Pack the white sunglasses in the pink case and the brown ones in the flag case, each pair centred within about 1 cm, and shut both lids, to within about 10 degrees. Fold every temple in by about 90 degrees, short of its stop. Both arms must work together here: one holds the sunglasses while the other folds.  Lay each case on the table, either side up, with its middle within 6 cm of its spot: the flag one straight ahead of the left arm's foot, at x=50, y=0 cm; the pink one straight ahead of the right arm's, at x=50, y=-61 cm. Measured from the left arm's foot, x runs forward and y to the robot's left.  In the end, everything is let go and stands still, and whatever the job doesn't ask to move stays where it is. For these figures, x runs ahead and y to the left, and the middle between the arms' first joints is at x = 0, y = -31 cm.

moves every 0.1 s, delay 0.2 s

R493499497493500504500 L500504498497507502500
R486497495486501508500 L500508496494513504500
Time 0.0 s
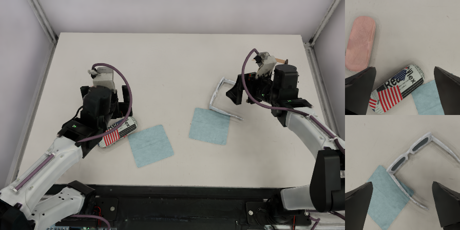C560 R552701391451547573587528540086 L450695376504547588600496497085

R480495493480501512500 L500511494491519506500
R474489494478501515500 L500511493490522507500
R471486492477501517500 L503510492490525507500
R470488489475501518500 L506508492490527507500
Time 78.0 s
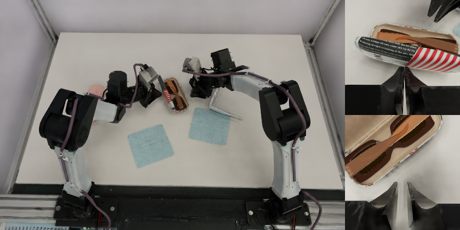C560 R514729405427564525532499595013 L486723403581532550553499415000

R498505510
R498504510
R498504510
R498505510
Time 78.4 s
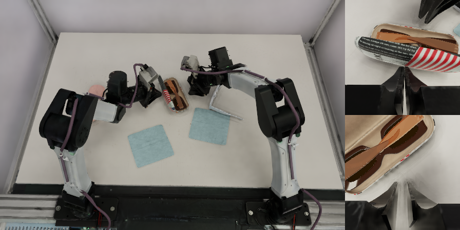C560 R512731410427564525531499595013 L486723403581532550553499415000

R497505510
R498503507
R499502504
R500500502
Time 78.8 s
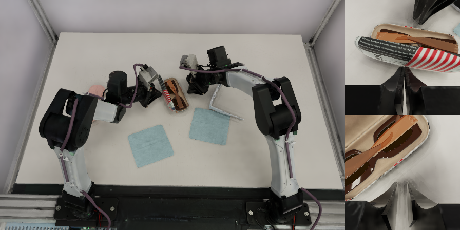C560 R511732412427564525531499595013 L486723403581532550553499415000

R500499503
R500499503
R500499503
R500500502
hold
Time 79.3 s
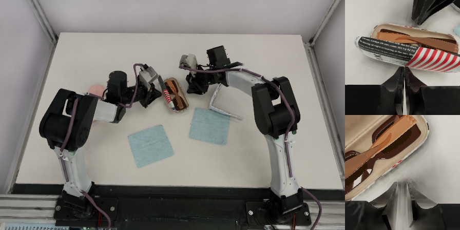C560 R511733412427564525531499595013 L486723403581532550553499415000

R502501500
hold
hold
hold
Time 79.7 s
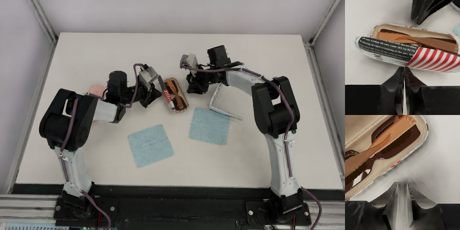C560 R511733413426563524530499595013 L486723403581532550553499415000

hold
R497502500 L502496498500502500500
R495504499 L503493496500504500500
R491504498 L504493497500504500500
R488504497 L506494499500503500500
R488503498 L508493502
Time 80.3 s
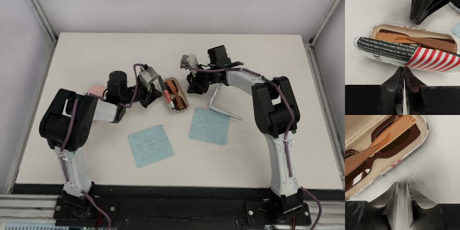C560 R511733413426563523529499596013 L487723402581532549552499414000

R487502497 L510492505
R489502498 L514492507
R492503499 L516492509
R495503500 L518492512
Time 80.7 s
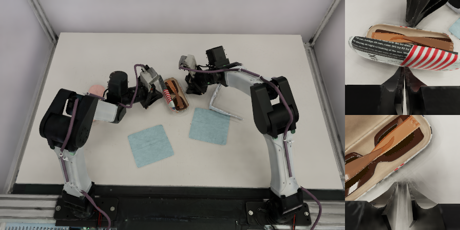C560 R510733412425563523528499596013 L488724401582532547550498414000

R496503500 L519493513
R496503500 L520493514
R496503500 L520493514
R496503499 L519495513
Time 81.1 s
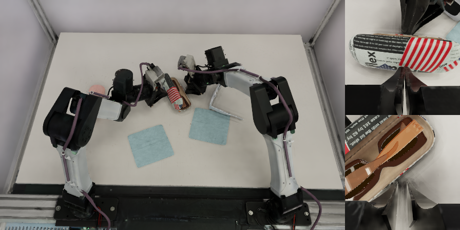C560 R509733412425563523528499596013 L492722402583531546548500412000

R497504499 L517496513498497500500
R499504498 L513498512498497500500
R502505498 L510501511498497500500
R503505498 L506507509499497500500
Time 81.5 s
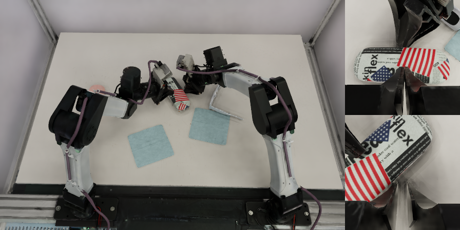C560 R507733413425562524529498596013 L499722405584531545547500412000

R503504498 L503511508499497500500
R502502499 L502513507499497500500
R502502499 L501516505498497500500
R509492501 L500516503496497501500
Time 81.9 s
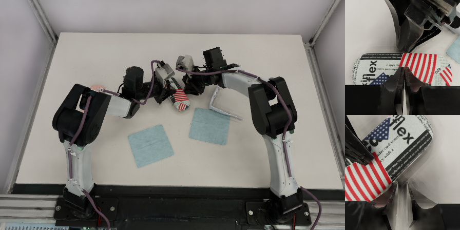C560 R508734412426562524530499595013 L500723406584530545547501412000

R515481504 L500516501495497502500
R521467506500500502500 L499499500493497503500
R525454507501500505500 L498482500493497503500
R524450508503499508500 L491477497493497503500
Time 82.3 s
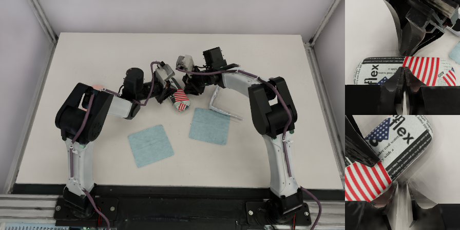C560 R508734412426563524530499595013 L501723407585527546547503412000

R518447508506498509500 L485473495494497502500
R509446507508496510500 L483471496498498501500
R503450504508495510500 L483474496
R501455502508495509500 L482480497
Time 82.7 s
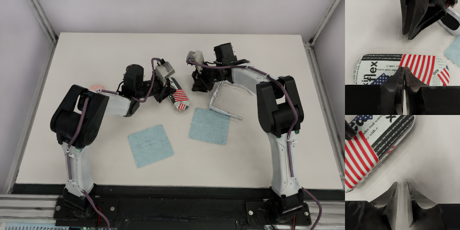C560 R516731414426562525534504594013 L500721406583532545548500412000

R500458502507496508500 L484486495
R503460503508497507500 L486487495
R504461504508497507500 L488486495
R503462503508497507500 L488484496
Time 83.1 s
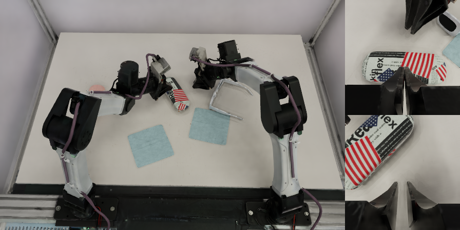C560 R516727414422558524532504595013 L497716405583532546549499413000

R503462503508497507500 L487483497
R502464503507497507500 L489485498
R501465503507497506500 L491487498
R500466503507497505500 L493490498
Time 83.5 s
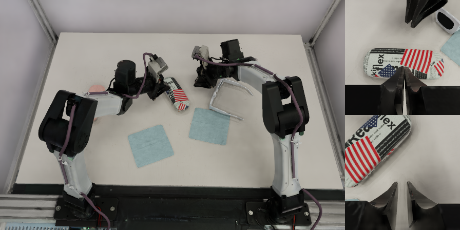C560 R518725415421556525532504595013 L494714404583532546549498413000

R500466503507497505500 L494491498
R500467503507497505500 L495490499
R500467503507497505500 L494489500
R500469503507498504500 L495489500
